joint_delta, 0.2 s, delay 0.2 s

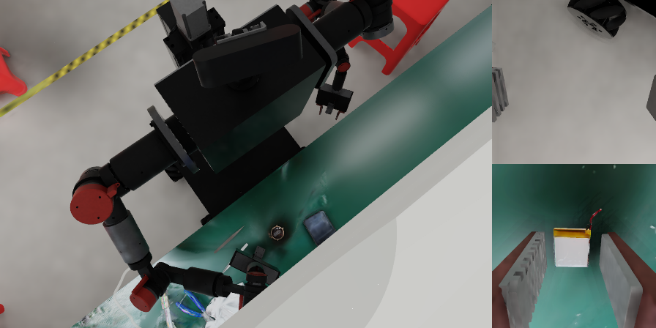R joints 145 -77 -135 -86 49 117 -71, 394 -210 17, -1 0 -100, 88 48 -1, 28. L joints -44 -80 84 -72 110 -21 -60, 106 442 -321, 30 -17 -94, -84 -52 -17, 70. Torso joints 532. Base. Head -18 52. Camera 274 -152 1104, -14 10 -98, 58 81 0

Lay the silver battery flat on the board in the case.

R497501498503497493498472 B500500500 E500499
